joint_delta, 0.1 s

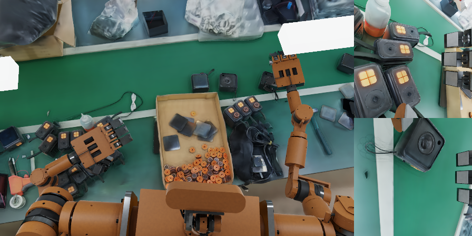R joints 131 -85 -79 -53 -103 -19 83, 730 -388 76, -6 -12 -99, -72 69 -4, 99, tips -128 -37 144, -205 -148 121, -184 -181 119, -157 -206 106. L joints -53 -69 -125 116 -130 -75 -69, 310 343 128, 19 15 -97, 97 -16 16, 78, tips -134 52 134, -172 141 127, -145 168 126, -120 193 114. Camera -46 55 1355, 39 2 -92, 6 -100 1

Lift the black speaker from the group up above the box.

R498496505489471495524499t500500500i500500500m500500500r500500500 L500500500500500500500499t499500500i500500500m501499500r500500500
